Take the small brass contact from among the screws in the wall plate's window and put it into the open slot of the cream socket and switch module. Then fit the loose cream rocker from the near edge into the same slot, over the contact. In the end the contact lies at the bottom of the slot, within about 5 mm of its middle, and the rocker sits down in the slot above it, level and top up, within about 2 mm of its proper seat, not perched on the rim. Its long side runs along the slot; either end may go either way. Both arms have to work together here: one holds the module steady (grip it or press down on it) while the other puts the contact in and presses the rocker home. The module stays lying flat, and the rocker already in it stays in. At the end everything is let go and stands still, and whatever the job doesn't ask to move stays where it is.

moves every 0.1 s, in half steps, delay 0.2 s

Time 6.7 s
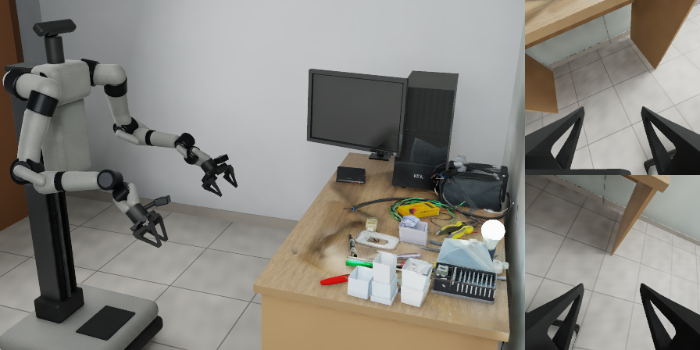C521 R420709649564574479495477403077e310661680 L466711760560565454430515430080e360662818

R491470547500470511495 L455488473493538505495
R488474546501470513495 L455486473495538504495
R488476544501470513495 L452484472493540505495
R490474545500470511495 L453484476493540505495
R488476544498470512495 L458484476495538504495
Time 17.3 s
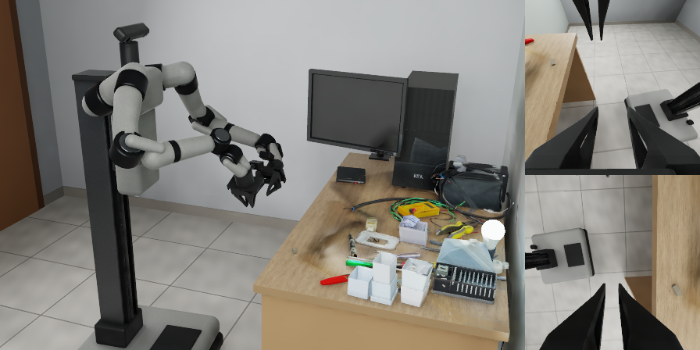C521 R489689672514594531592499460018e407624620 L497694710461550422410500544041e440646794

B519496503
B519495504
B519495504
B519496504
B519496503
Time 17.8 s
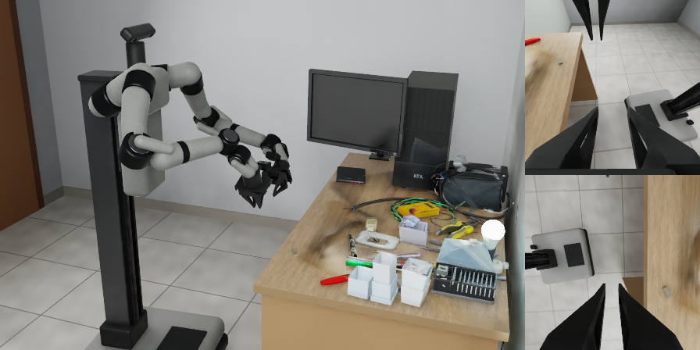C521 R495689671514594531592499461018e413624617 L503694709462550422410500543041e445646792

B519496503
B519496503
B519496503
B519496504
B518496504
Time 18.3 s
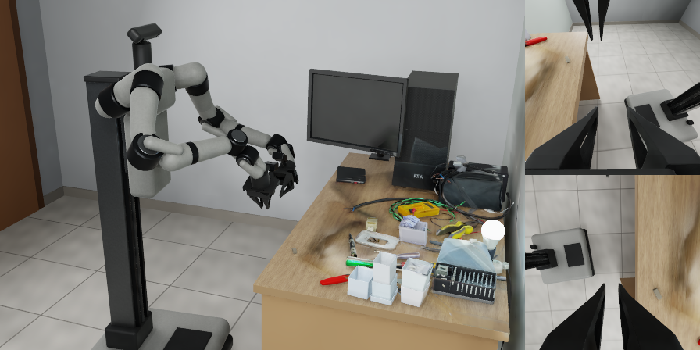C521 R501689669514594531592499462018e420624615 L509694707463550422410500543041e450646790

B518496504
B518496503
B519496503
B519496503
B519496503
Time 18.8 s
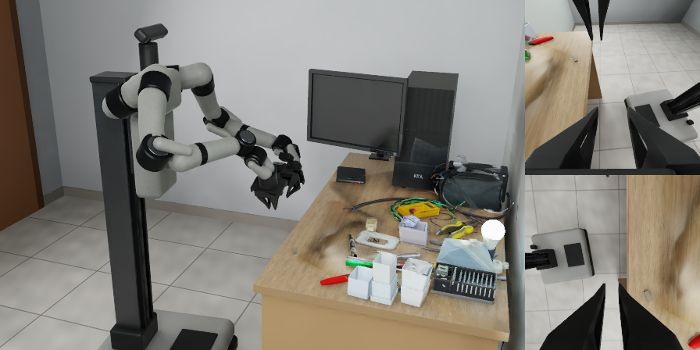C521 R507689668514594532593499463018e426624613 L514694706464550421409500542041e455646788

B519496504
B519496504
B519496504
B519496503
B519496503
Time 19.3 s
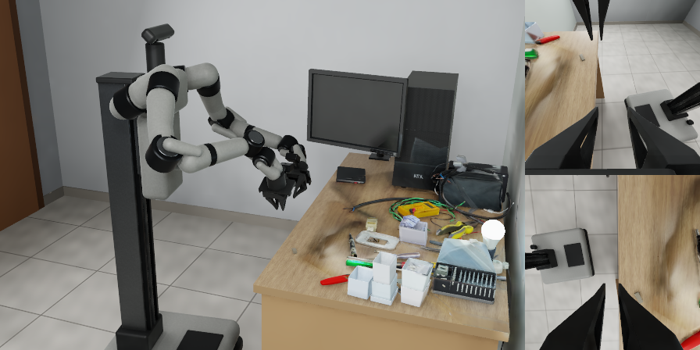C521 R513689667513594532593499464018e433624611 L520694705464550421409500541041e460646786

B519496503
B519496503
B518496504
B518496504
B518496504
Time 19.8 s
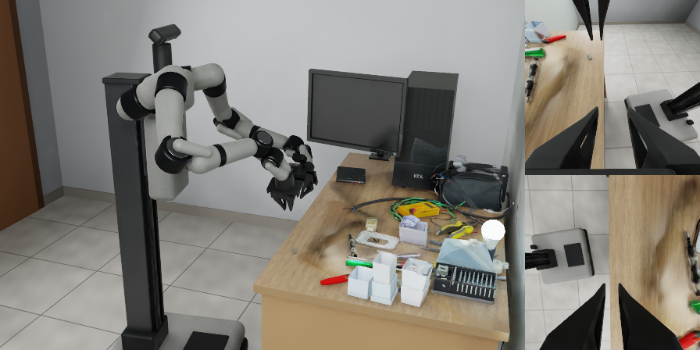C521 R519689665513594532593499464018e439624609 L526694703465550421408500540041e465646784

B519496503
B519496503
B519496503
B519496503
B519496504
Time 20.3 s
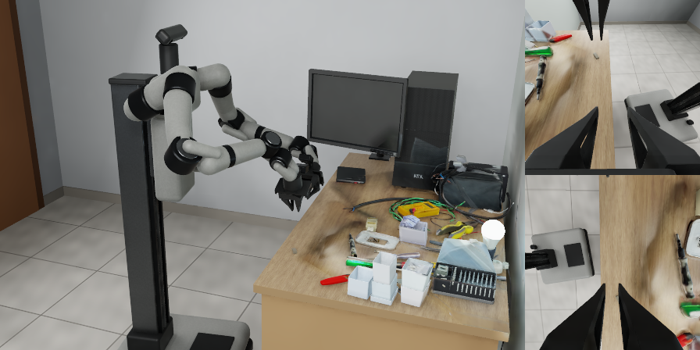C521 R525689664513594532594499465018e446624607 L531694702466550420408500539041e470646782

B519496504
B519496504
B519497503
B519497503
B519497503
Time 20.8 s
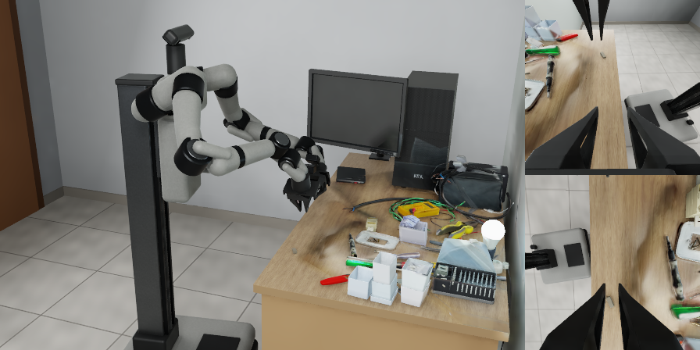C521 R531689663512594532594499466018e453624605 L537694701467550420408500538041e475646781

B519497503
B519497504
B519497504
B519497504
B519498503
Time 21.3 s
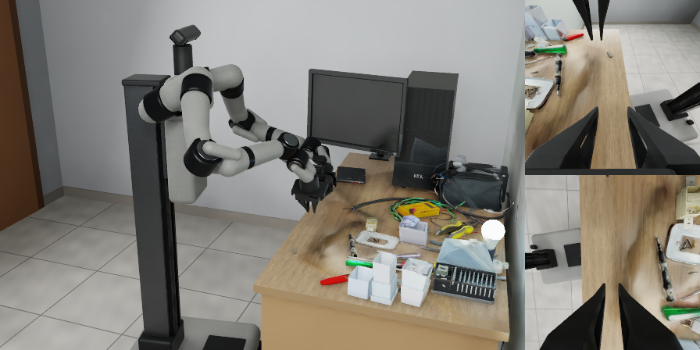C521 R537689661512594532594499467018e459624603 L543694699467550420407500538041e480646779

B519498503
B519498503
B519498503
B519498504
B519498504
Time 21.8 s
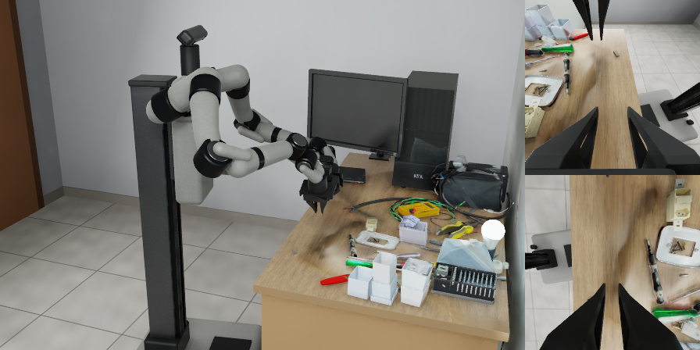C521 R543689660512594532595499468018e466624601 L549694698468550420407500537041e485646777

B519498503
B519498503
B519498503
B519498504
B519498504
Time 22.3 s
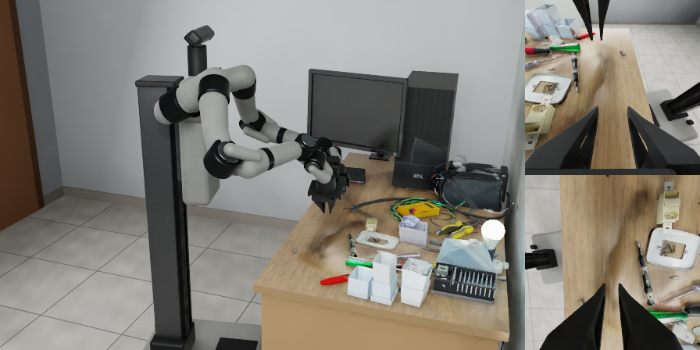C521 R549689659511594532595499469018e473624599 L554694697469550419407500536041e490646775

B519497504
B519497503
B519498503
B519498503
B519498503
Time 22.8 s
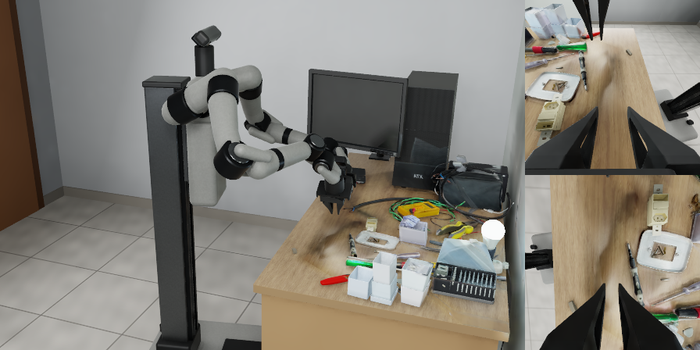C521 R555689658511594533595499470018e479624597 L560694696470550419406500535041e495646774

B519498504
B519498504
B519498504
B519498503
B519498503
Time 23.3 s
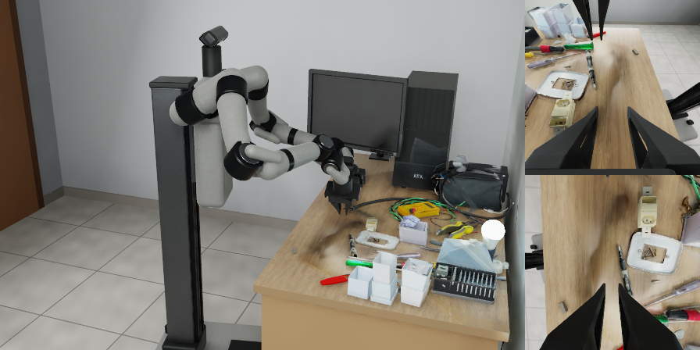C521 R561689657511594533596499471018e486624596 L566694696470550419406500534041e500646772

B519498503
B519498503
B519498504
B519497504
B519497503
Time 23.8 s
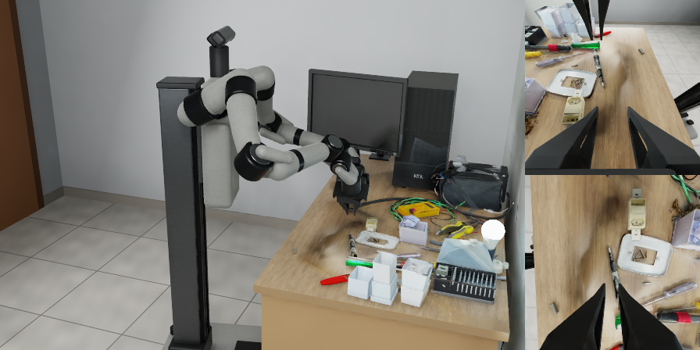C521 R568689656511594533596499471017e493624594 L572694695471550418406500533041e505646771

B520497504
B520498503
B520498503
B519498504
B514499503
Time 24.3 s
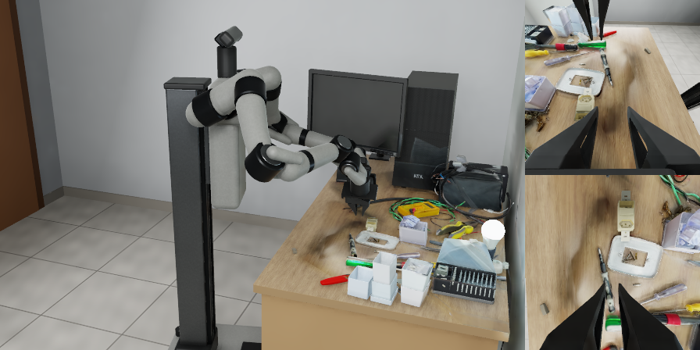C521 R574689655510594533596499472017e499624593 L578694694472550418405500532041e510646770

B509500501
hold
hold
hold
hold
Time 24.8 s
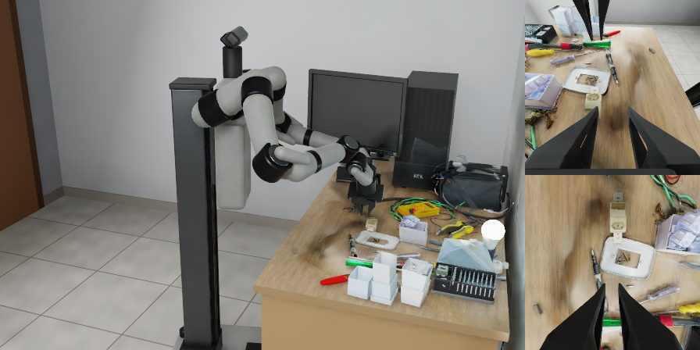C521 R578689655510594533596499473017e505624593 L581694694472550418405500532041e513647768

R521516507488498503495 L521510505500496500500
R542534517477496507495 L539520509498494498500
R546530528477494507500 L544520511498494500500
R544522533482494502500 L537516503498496500500
R539524521484496502500 L532516502e530490480
R526530517484496504500 L526516501500496498500e526488485
R518524518488496503500 L520512499
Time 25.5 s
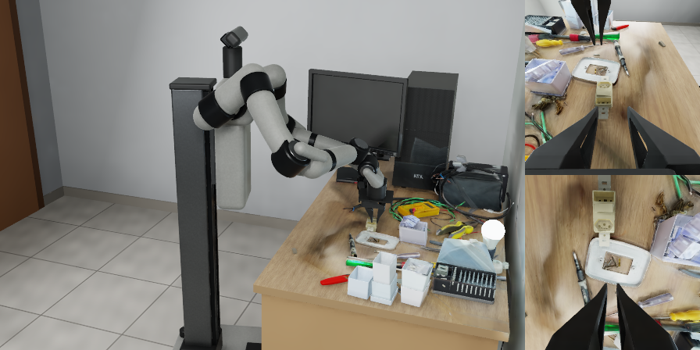C521 R587697658505598517597499475013e516625603 L589699697476550417404500528041e517648764

R514508514494498501500 L511504495
R507508507 L503508496
R502514502 L501508496
R500518502 L500510498e513490494
R499518506 L500508498e514488496
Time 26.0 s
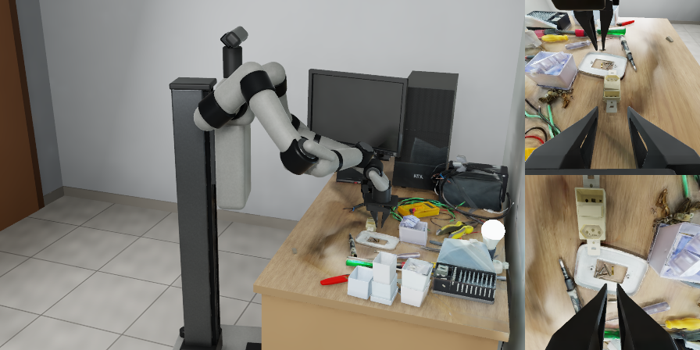C521 R590702660503599510597499476013e522626610 L592702697478550416403501526041e521647761

R499518508 L504506498
R503518506 L506508499
R503516506 L502510498
R502510504 L501504496
R500504502
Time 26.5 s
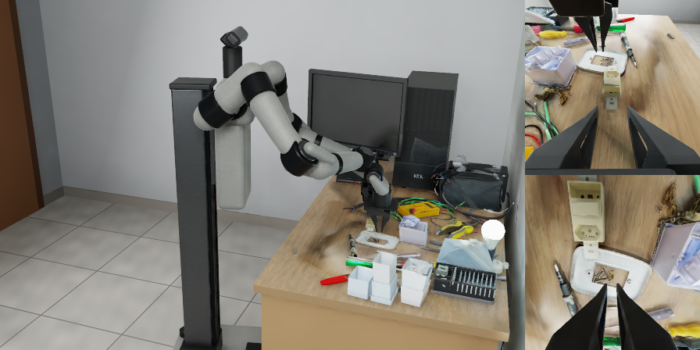C521 R590706661502600510597500477013e522627612 L593705698477550417404500526041e523646760

Le508490501
Le506490501
L502496498
hold
hold
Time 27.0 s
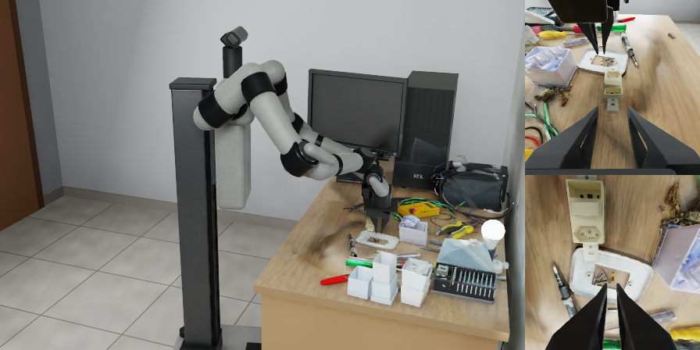C521 R590707661502599510597500477013e522628612 L593705697477550417404501527041e524645759

hold
hold
hold
hold
hold
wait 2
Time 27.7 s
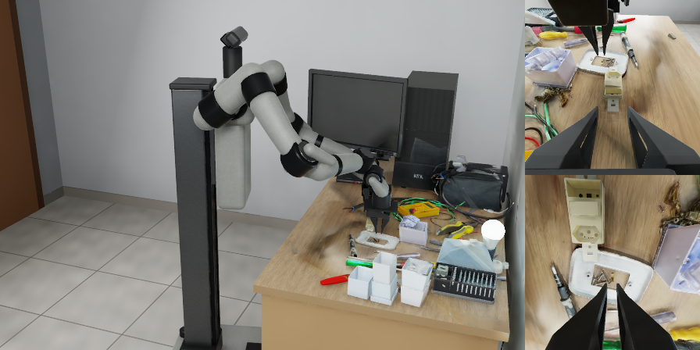C521 R590707661503599510597500477013e522628612 L593705697477550416404501526041e524645759

R502510502 L500508496
R504518503 L499516490
R502516504 L497518490
R503510506500498500500 L498510486
R506506503 L499512490
R504510503 L499514492
R502508504 L499508492e511494489
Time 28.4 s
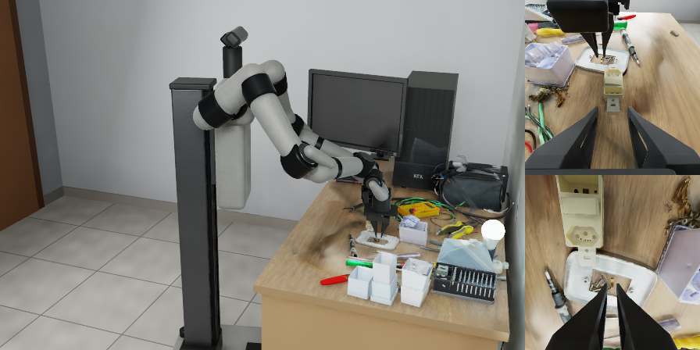C521 R591711661503600509598500478013e522630614 L593708696477550416404500526041e524646758

R502508504 L499508492e513492490
R504508503 L501508494
R502504502 L504504498
L501498494
L502496498
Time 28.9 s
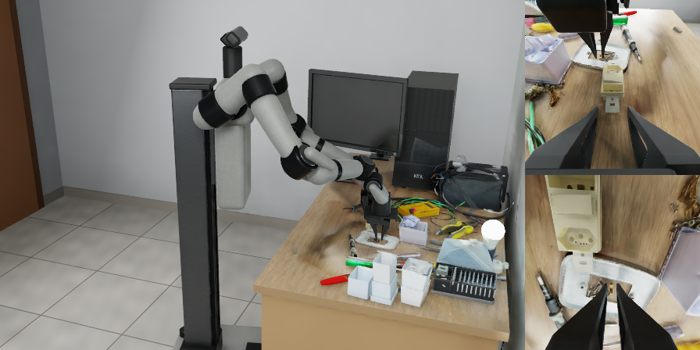C521 R591713662503600509598499478013e522631615 L592711695477550416403500526041e526646756

L502496500
L502496498
L502496498
hold
R500500500502500502495 L500498500500502500495
R500500500502500502495 L500498500500502500495
L500498498498502500495
L500498502500500500495
L500500502500500500495
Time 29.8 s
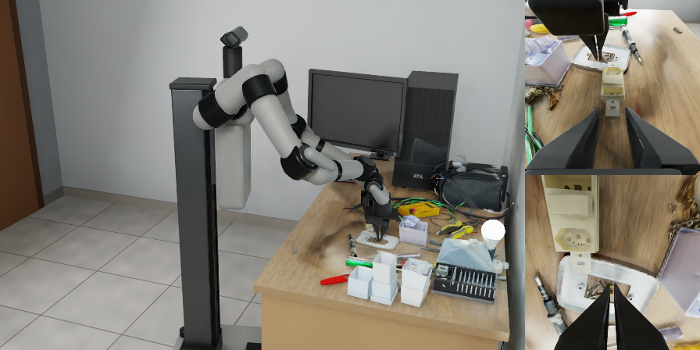C521 R592714661503599510598499478005e522631615 L592711693477550416404501527036e526646755

L500498500500500500495
L500498498500500500495
L500500502500500500495
L500498500500500500495
L500498502500500500495
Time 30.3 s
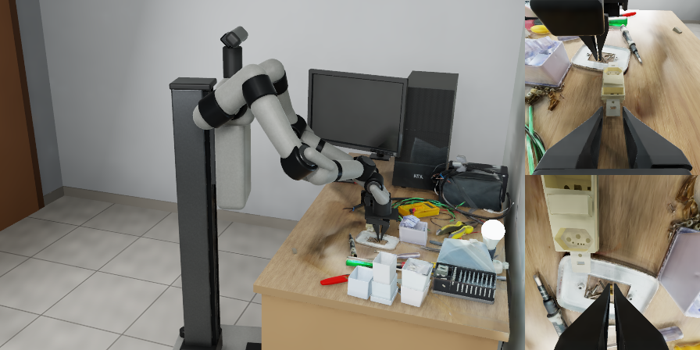C521 R592714661503599510598499478005e522631615 L592711693477550416404501527026e526646755

L500498500500500500495
L500498498500500500495
L500498500500500500495
L500498500500500500495
L500498500500500500495
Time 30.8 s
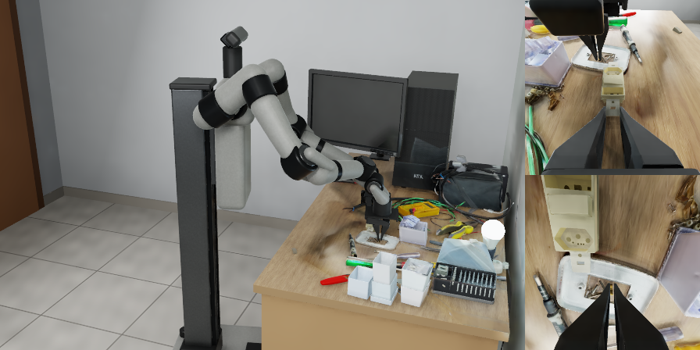C521 R592714661503599510598500478005e522631615 L592711694477550416404501527019e526646755

L500498500500500500495
L500498500500500500507
R500500500
hold
R500502500
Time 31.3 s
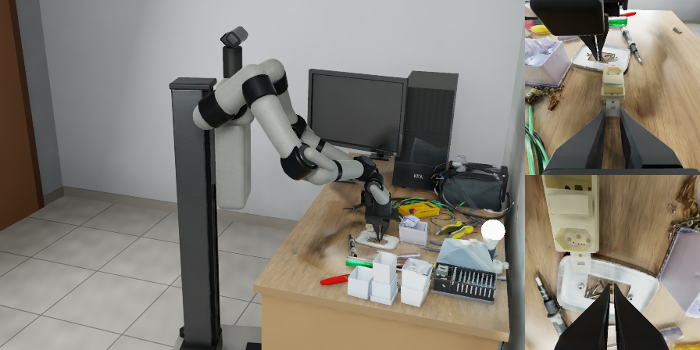C521 R592714661502599510598500478005e522631615 L592711694477550416404501527018e526646755

R500502500498500500495
R500502500498500500495
hold
hold
hold
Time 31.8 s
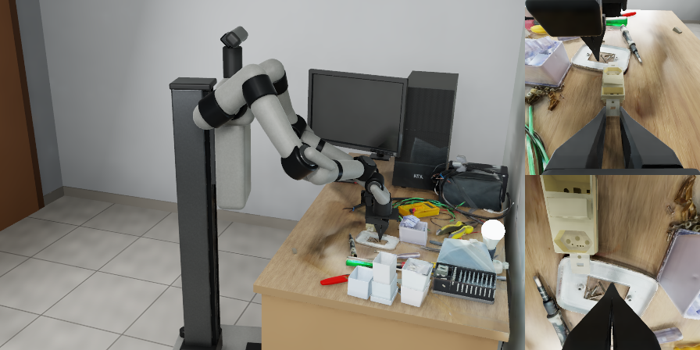C521 R592714662502599510598500478000e523631615 L592711694477550416404501527018e526646755

R498500500500500500507
hold
hold
hold
R498500500500500500514
R498500500500500500510
R498500500500500500507
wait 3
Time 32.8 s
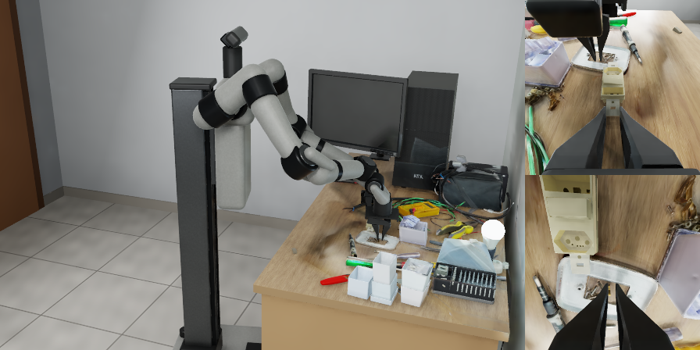C521 R592714662503599510598500478010e523631615 L592711693477550416404501527018e526646755

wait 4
R498500500500500500495
R498500500500500500495
R500500498500500500495
hold
hold
hold
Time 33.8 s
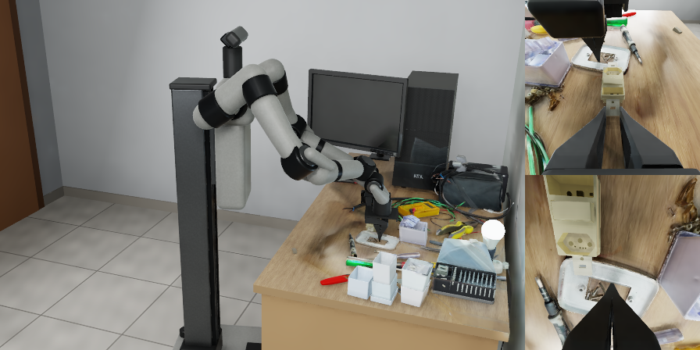C521 R592714662502599510598500478000e522632615 L592711693477550416404501527018e526646755

R502498498500500500507
R503498496
R501494494
R499488494
R501484490500502500514
R501480494500500500510
R503482496500500498506
R504486503
R507486505
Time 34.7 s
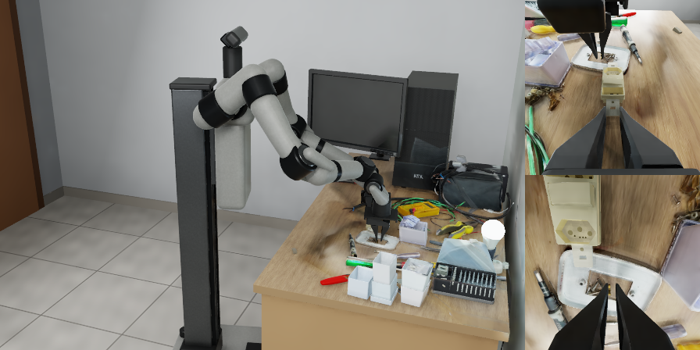C521 R591714660502600510597500478010e522631614 L592711693477550416404501527018e526646755

R509486507
R509484507
R509484507
R509486507
R506490503
R504494501
R502496502
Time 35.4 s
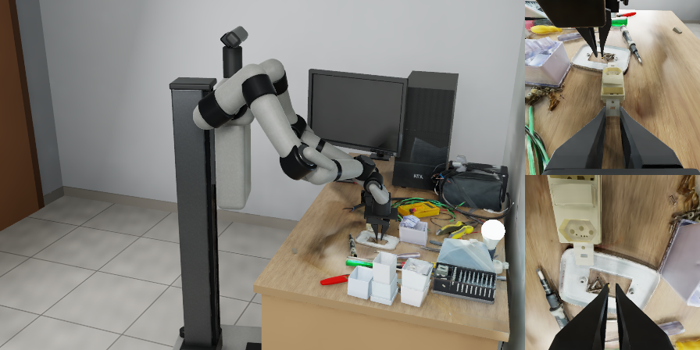C521 R591713660502600509597500478010e522631614 L592711693477550416404501527018e526646755

R502496502
R502496502
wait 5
R499500504
R495504509
R495506509
R495508509
R497510504
R496512502
R494512497
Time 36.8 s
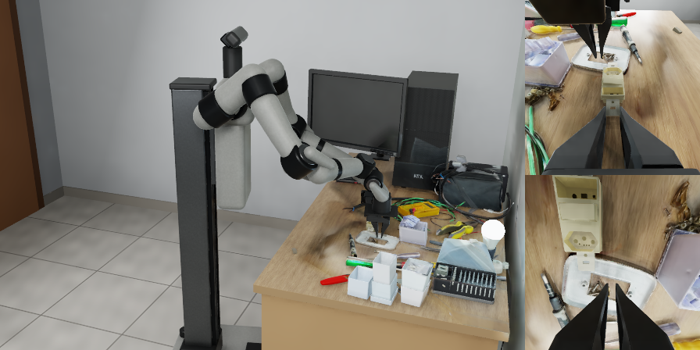C521 R591712662503599510598499478010e522631614 L592711693477550416404501527018e526646755

R495510495
R498508496
R498506496
R498508496
R498506496
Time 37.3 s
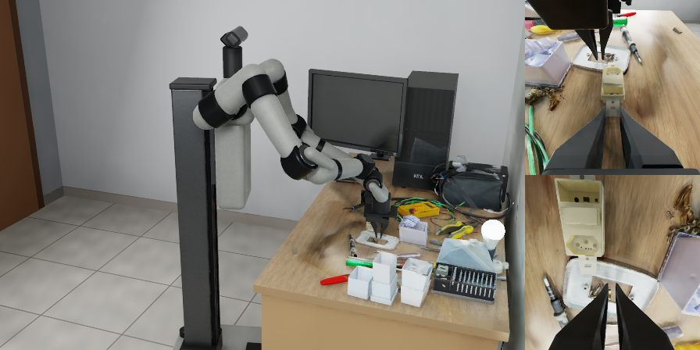C521 R591712663503599511597500478010e522631615 L592711693477550416404501527018e526646755

R498504496
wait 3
R500498498
R498498496
R497498494
R497500492
R498498496
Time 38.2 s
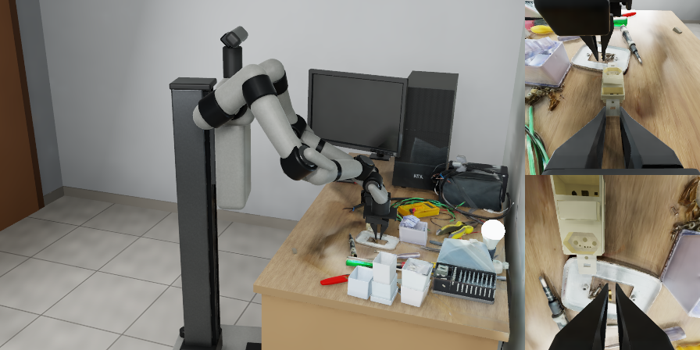C521 R591713662503599510597500477010e522632615 L592711693477550416404501527018e526646755

hold
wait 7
R500502502
R500504502
R500504502
hold
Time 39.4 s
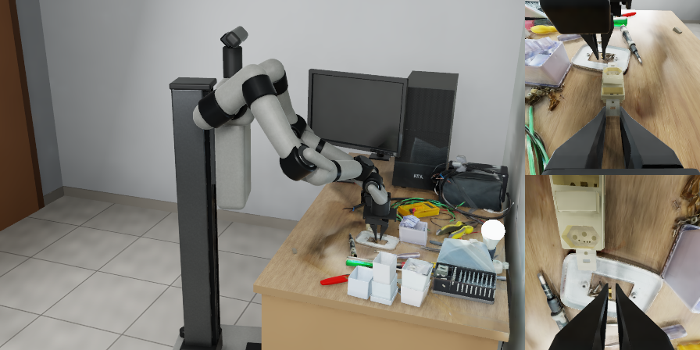C521 R590714661503599510597499478010e521631614 L592711693477550416404501527018e526646755

hold
hold
hold
R502498502
hold
hold
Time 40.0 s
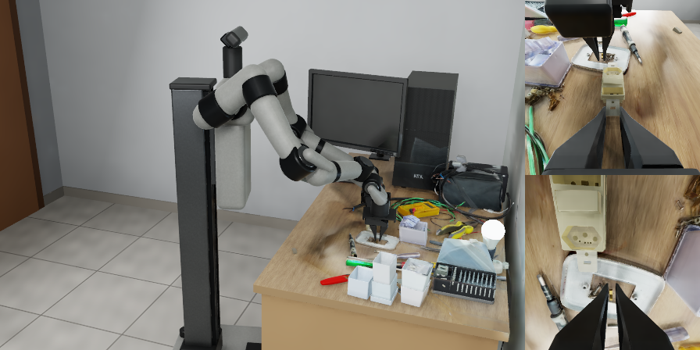C521 R590714661503599510597500478010e521632614 L592711693477550416404501527018e526646755

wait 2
R501496496
R501496492
R500496488
R500494484
R500498486
R501500492
R501500494
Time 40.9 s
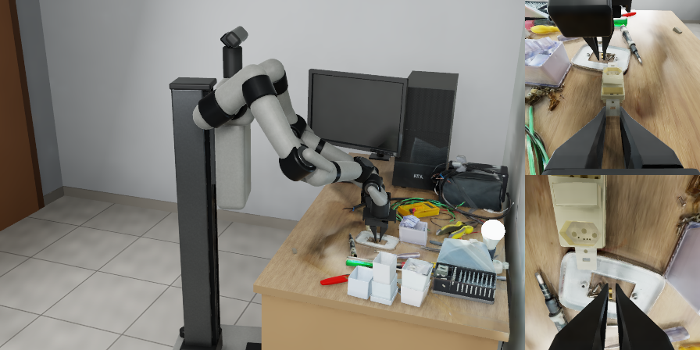C521 R590714660503599510598500478010e521632614 L592711693477550416404501527018e526646755

R502498498
R501498496
R501498496
R501498496
R501498496
R501498496
R501498496
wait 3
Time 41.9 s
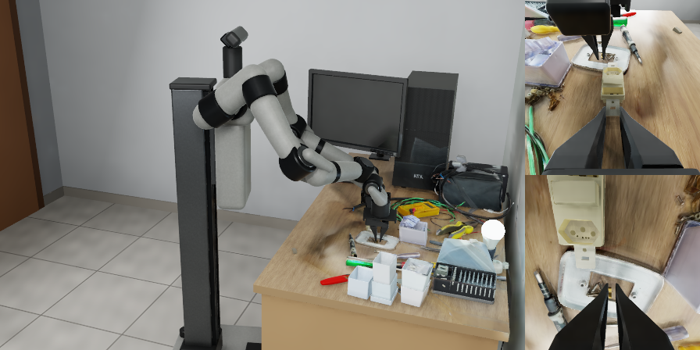C521 R590714660503599510598499478010e521632613 L592711693477550416404501527018e526646755

hold
hold
R500500500
R498502498
hold
hold
R498502500500500500495
R500500500500500500495
R500500498498500500495
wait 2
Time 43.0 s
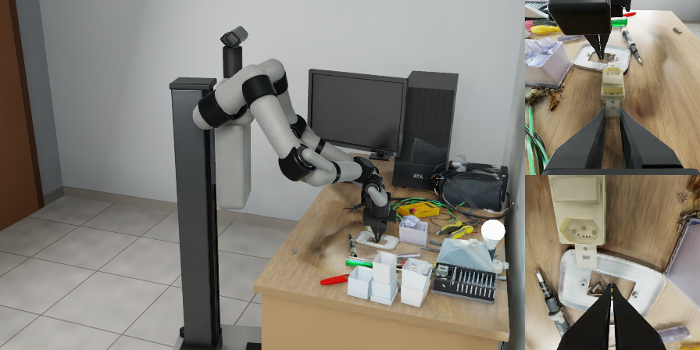C521 R590714660502599510598500478002e521631613 L592711693477550416404501527018e526646755

hold
R500500498498500500507
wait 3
R499496496
R498492496
R497466494
R497442492
R500434504502490498500
R500442512503484496500
R490470519504474498500
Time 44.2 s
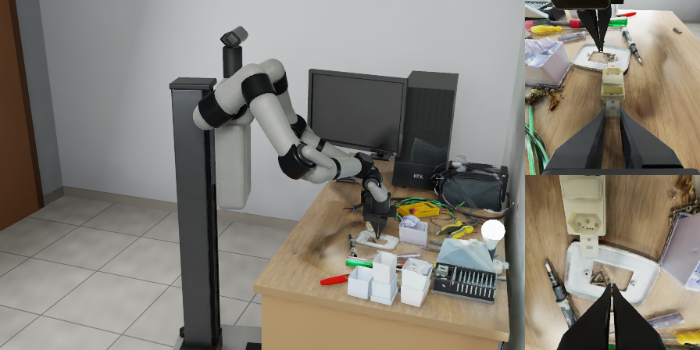C521 R590708658503599510597499478002e520629611 L592711693477550416404501527018e526646755

R489488524503466496500
R493492525505462493500
R495490525505462491500
R497490523505464491500
R495492525505462491500
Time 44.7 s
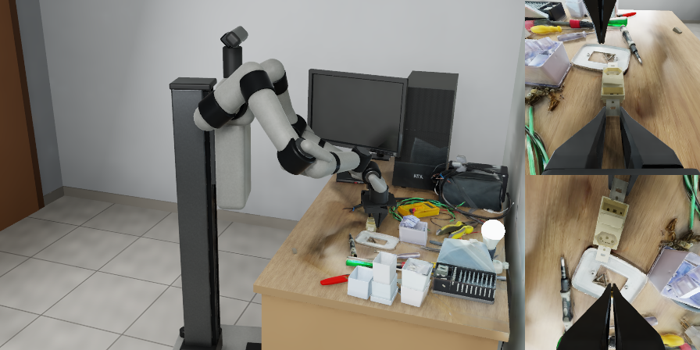C521 R590703664506599516600494502002e520624607 L592711693477550416404501527018e526646755

R497492525503462490500
R499492522503464490500
R499492522505464489500
R501494520505464489500
R501496520503464490500
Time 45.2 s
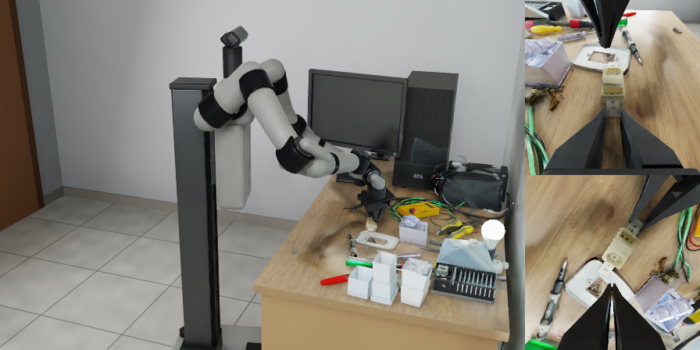C521 R589701671508597524593484534002e519623605 L592711693477550416404501527018e526646755

R501494522503464490500
R501490526505464489500
R502488530507464489500
R504488530507464489500
R507486527506464487500
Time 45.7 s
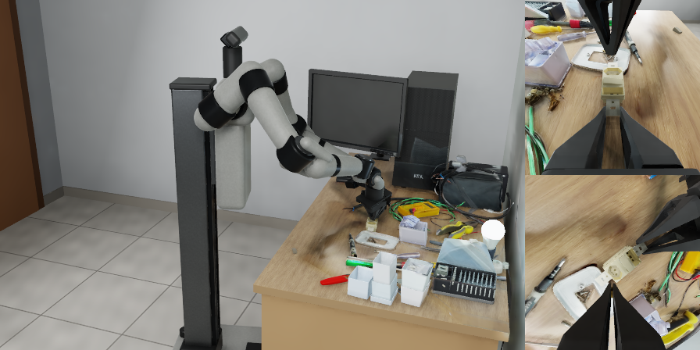C521 R587702676506595530576476561002e519623606 L592711693477550416404501527019e526646755

R508484531506464487500
R506486531507464489500
R506486531507464489500
R506486531504464487500
R506488533504464487500
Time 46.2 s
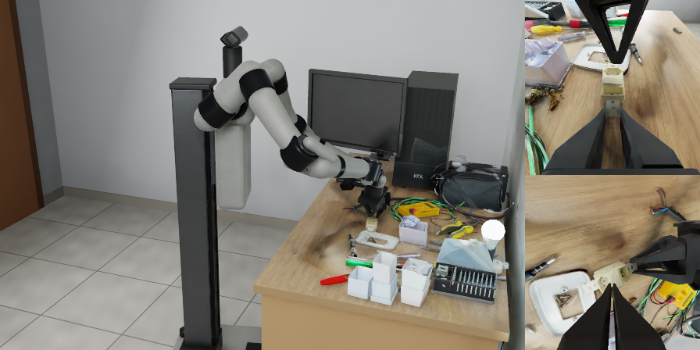C521 R587701682503593537551466579002e522623609 L592711693477550416404501527019e526646755

R506488531507466489500
R507488523505478491500
R506496515501490496500
R505502511
R505506509
